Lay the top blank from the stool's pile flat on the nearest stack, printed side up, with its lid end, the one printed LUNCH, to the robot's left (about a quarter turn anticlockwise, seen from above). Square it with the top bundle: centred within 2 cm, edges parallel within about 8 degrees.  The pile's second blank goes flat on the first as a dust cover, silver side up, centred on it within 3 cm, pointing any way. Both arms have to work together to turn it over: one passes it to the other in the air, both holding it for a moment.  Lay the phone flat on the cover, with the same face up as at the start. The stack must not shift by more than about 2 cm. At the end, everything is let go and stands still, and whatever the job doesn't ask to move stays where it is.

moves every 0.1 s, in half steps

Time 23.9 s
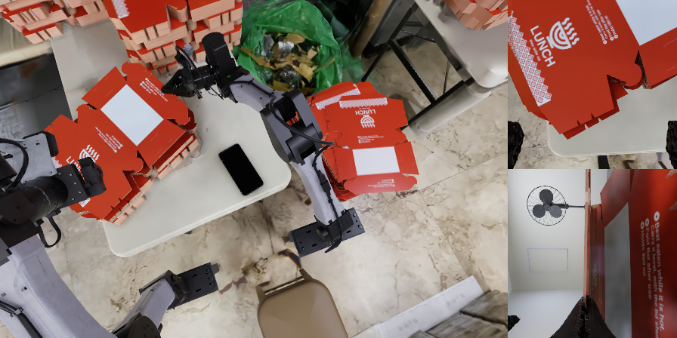C575 R433672355404511473510599506001 L408634283483587546594500534094

R507472489
R507472489
R507472489
R507472489
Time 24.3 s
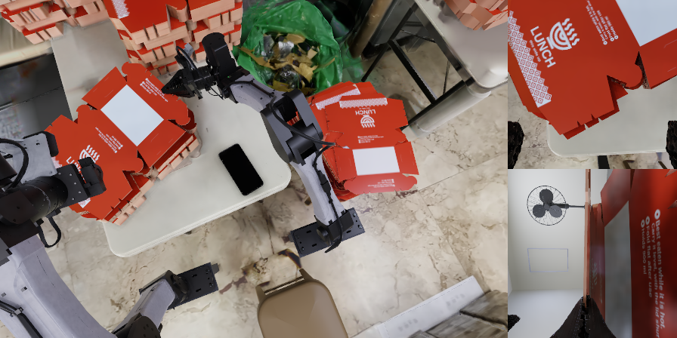C575 R434671354404511473510599506001 L408634283483587546594500534094

R505474491
R502476494
R501484496
R501494498
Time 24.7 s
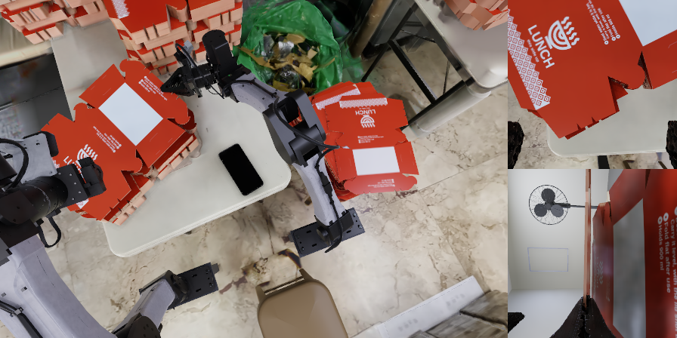C575 R434668354404511473509599507001 L408634283483587546594500534094

hold
R500504500
hold
hold
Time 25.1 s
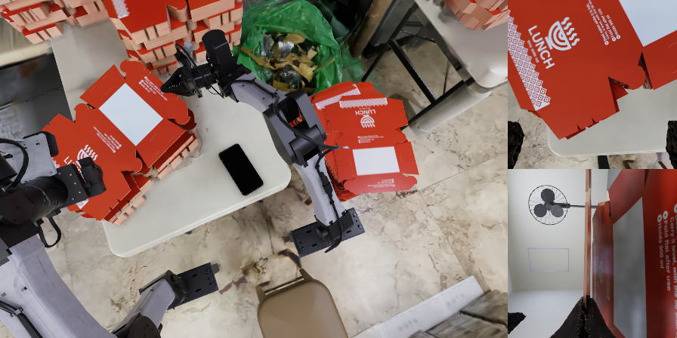C575 R434668353404511473510599506001 L408634283483587546594500534094

hold
hold
R500506500504500493517
R498510499507500483517
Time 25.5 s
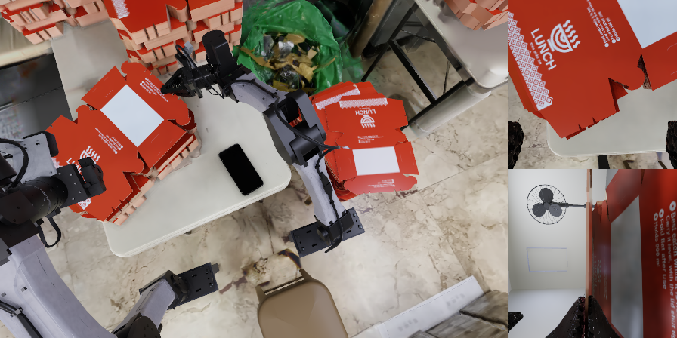C575 R434669353404512473510599507004 L408634283483587546594500534094

R498512501509500474513
R496510505515502469500
R498532501514502462500
R501566498508502455500
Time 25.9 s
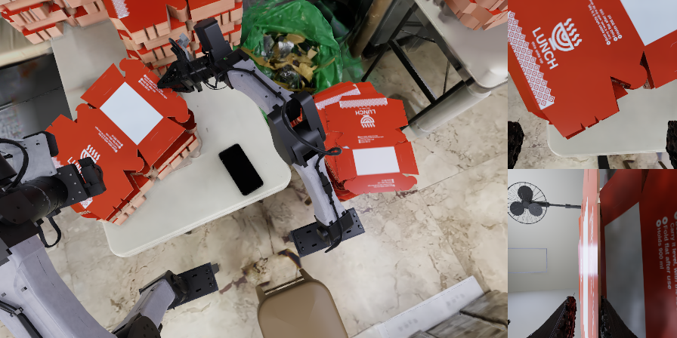C575 R434665354407526475522596516017 L408634283483587546594500534094

R501578496502502463500
R503586497495500472500
R515592500487500478500
R521578508490500485500
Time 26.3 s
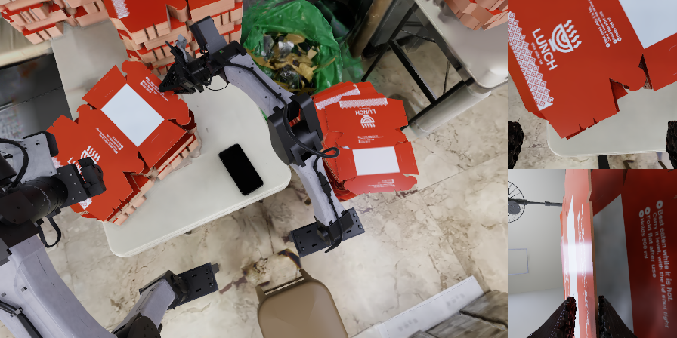C575 R435668353410536475532593518017 L408634283483587546594500534094

R549566520491502487500
R575560531492502490500
R622568538484508489500
R654572534477512492500
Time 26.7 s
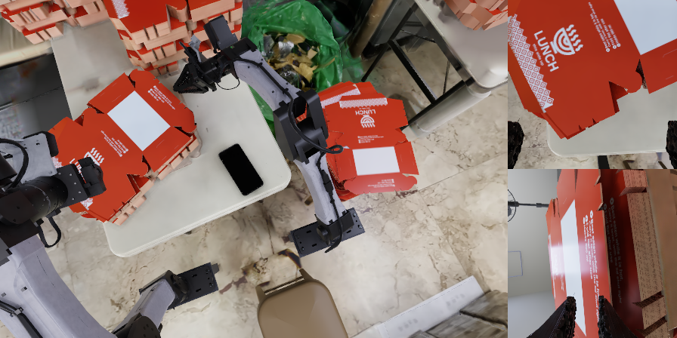C575 R447675357411540478537592516017 L408634283483587546594500534094

R672568516471516494500
R669542503475518499500
R660522490480520505500
R656518485483522508500
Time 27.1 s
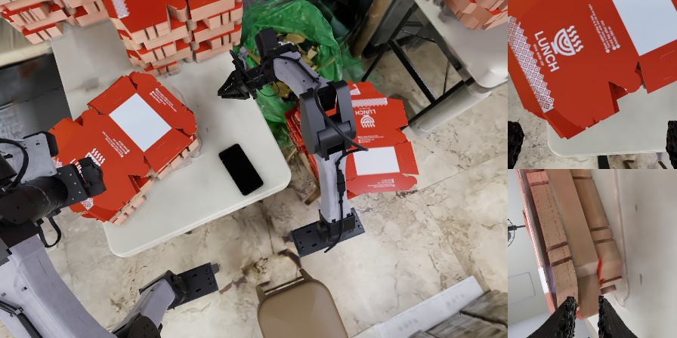C575 R476685359411542485543590497017 L408634283483587546594500534094

R655526478483524508500
R656536476483528508500
R655542470483530508500
R653542465485532508500
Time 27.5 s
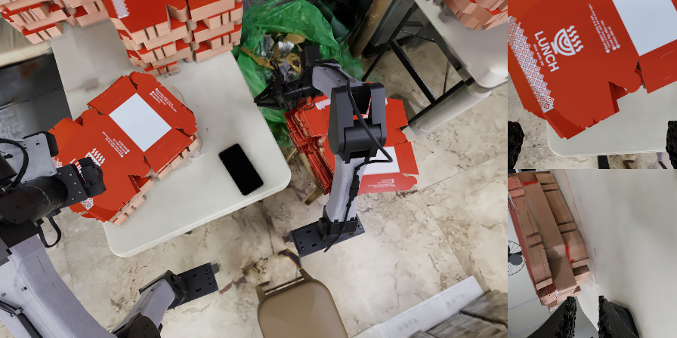C575 R503693356409542498542589482017 L408634283483587546594500534094

R649540462490534508500
R647538457492536508500
R646540453496538507500
R644540450498540506500
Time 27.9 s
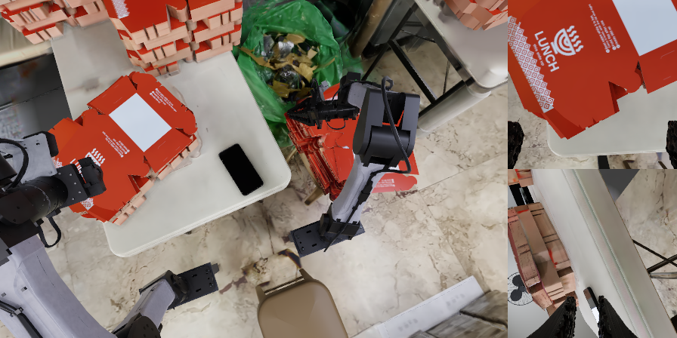C575 R529701349411542516536587467017 L408634283483587546594500534094

R645544447501542504500
R644546444503542503500
R643548442504544499500
R642550437505546497500
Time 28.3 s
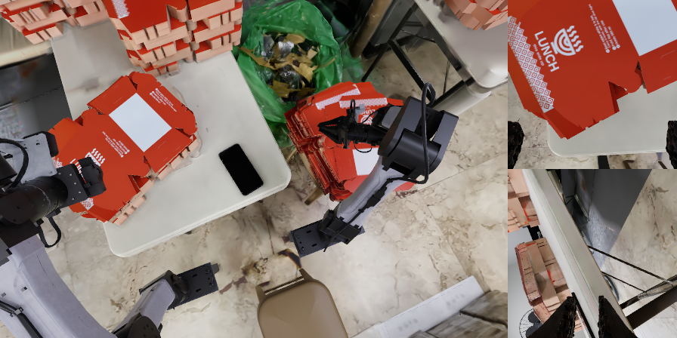C575 R554707340418542540525588460017 L408634283483587546594500534094

R639556430504548495500
R640560427502548494500
R637566424502548494500
R632572418499548496500
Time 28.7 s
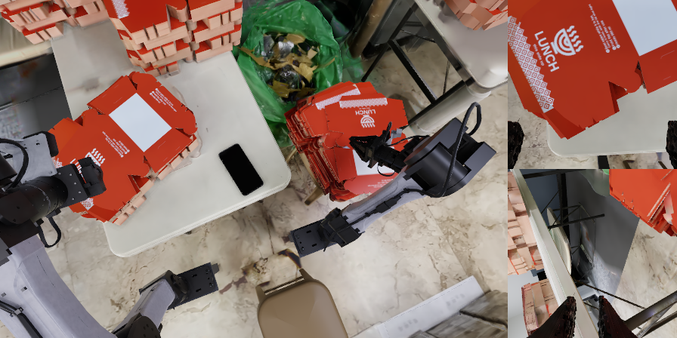C575 R581713330437544565518589458017 L408634283483587546594500534094

R624574412499548498500
R620572409499548498500
R617568406501548498500
R620568404501546496500
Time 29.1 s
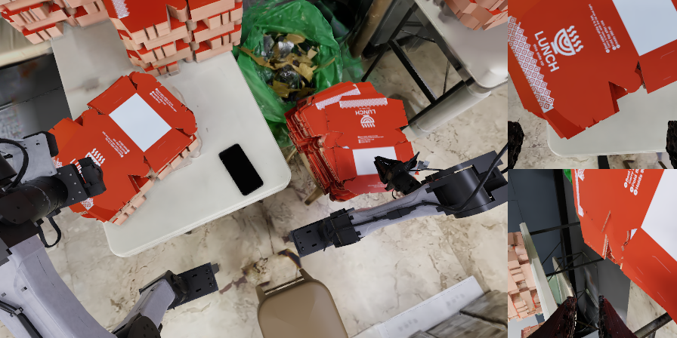C575 R603721316461545581509589455017 L408634283483587546594500534094

R623564401502546494500
R623560399503546490500
R606554402504540493500
R590552406503536497500
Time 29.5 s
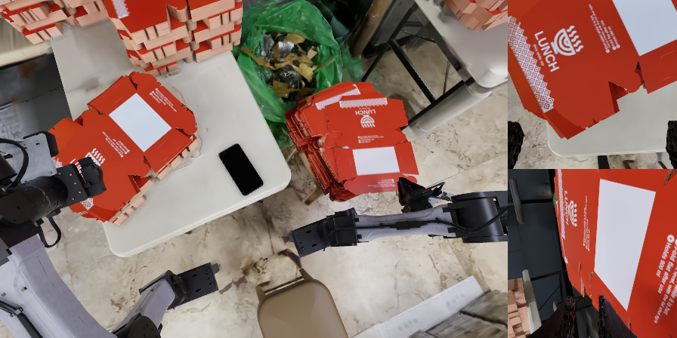C575 R624727299487546588505589455017 L408634283483587546594500534094

R566558427504528499500
R545562442506522502500
R517570469505514505500
R502576486506508508500
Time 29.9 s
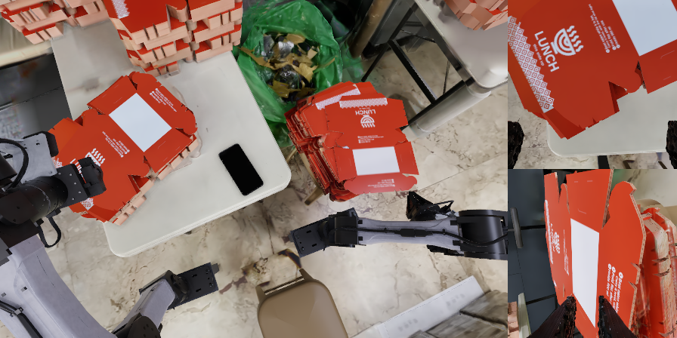C575 R632734290499546589503589454017 L408634283483587546594500534094

R494556498506504508500
R496540501506504508500
R496522501506504508500
R496518501506504508500
